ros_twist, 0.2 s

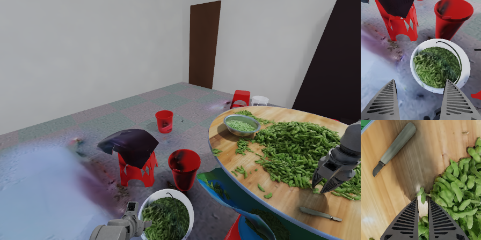R 464 -608 16, 7 -7 -99, 91 42 4, 24. L 435 249 -223, 50 4 -87, 0 -100 -4, 118. Base. Camera 44 25 624, 87 0 -50, 0 -100 -1

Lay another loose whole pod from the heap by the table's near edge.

right_twist: {linear: {x: 0.002, y: 0.000, z: 0.000}, angular: {x: 0.00, y: -0.01, z: -0.02}}
right_gripper: {position: 0.024}
left_twist: {linear: {x: 0.000, y: 0.000, z: 0.000}, angular: {x: 0.00, y: 0.00, z: 0.00}}
left_gripper: {position: 0.118}
cmd_vel: {linear: {x: 0.000, y: 0.000}, angular: {z: 0.00}}
